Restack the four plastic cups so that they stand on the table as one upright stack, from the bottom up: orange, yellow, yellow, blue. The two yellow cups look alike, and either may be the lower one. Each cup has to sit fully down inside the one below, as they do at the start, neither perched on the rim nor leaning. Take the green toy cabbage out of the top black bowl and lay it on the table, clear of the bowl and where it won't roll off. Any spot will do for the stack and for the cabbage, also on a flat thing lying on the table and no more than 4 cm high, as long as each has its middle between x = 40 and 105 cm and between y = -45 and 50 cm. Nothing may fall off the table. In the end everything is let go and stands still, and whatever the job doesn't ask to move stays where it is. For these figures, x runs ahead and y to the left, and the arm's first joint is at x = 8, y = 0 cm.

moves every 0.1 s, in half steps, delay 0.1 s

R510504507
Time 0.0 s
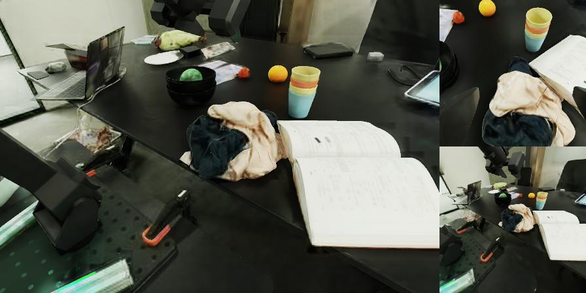C536 R501523377550565558576500435087

R518510512502502499500
R541520528504504498500
R560530541503506497500
R582540555505506496500
R593546561505506496500
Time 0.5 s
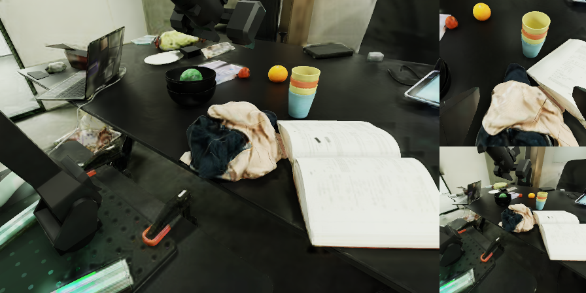C536 R510528384552563557574500433086

R598546566506506495500
R597546568506504493500
R597546568506504493500
R598544568506504495500
R585540558505504496500
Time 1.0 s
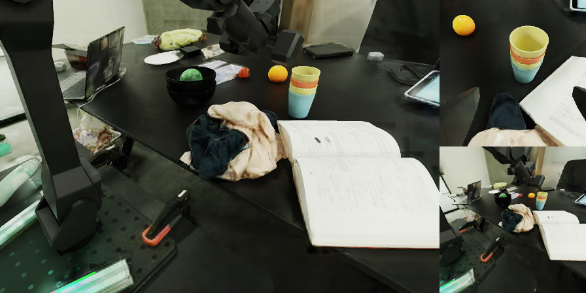C536 R534541400557558558571500430086

R575534550505502496500
R550522534
R532512523
R513504509
R505502502
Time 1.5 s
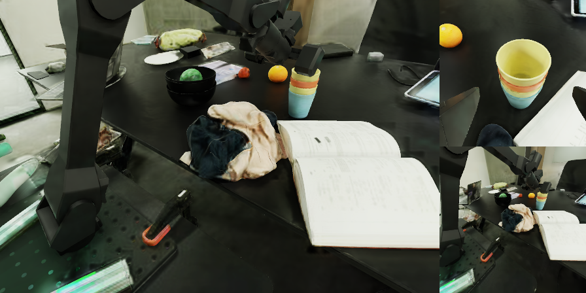C536 R548548410559556558570500429086

hold
hold
hold
R510506508
R519512518501502497500
R532524532
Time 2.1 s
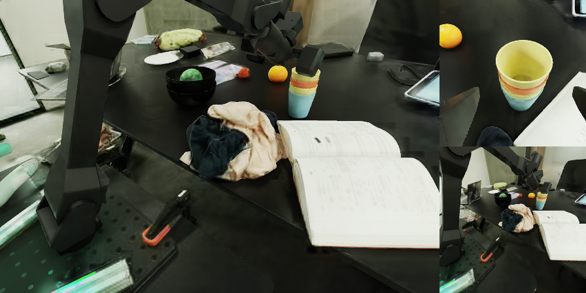C536 R550549411559556558570500429086

R542534540
R543536542
R539536537
R530528528
R523518522
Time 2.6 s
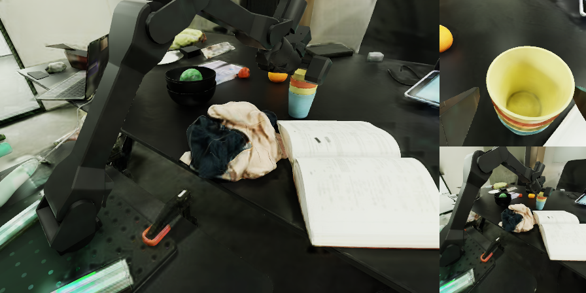C536 R559558420560555558570500428086

R512510512500500500495
R504502505500500500495
R500500500500500500490
R500502500500500500490
R500502500500500500490
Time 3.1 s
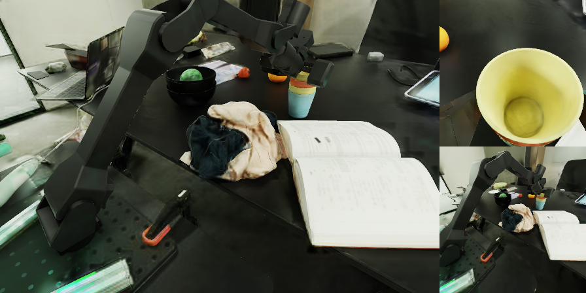C536 R561560422560555558570500428076

R500502500500500500495
R500502500501500502490
R500500500500500500495
R498498501500500500495
R502498499500500500495
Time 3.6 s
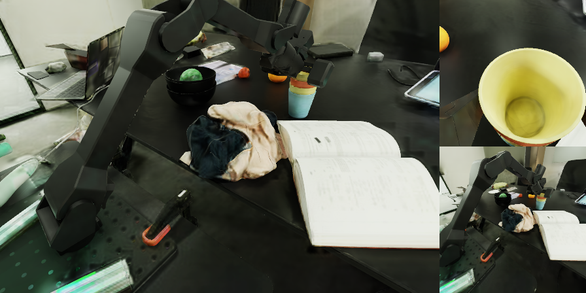C536 R561560422560555558570500428074

R501500497500500500505
hold
hold
hold
R500490500
R502480499
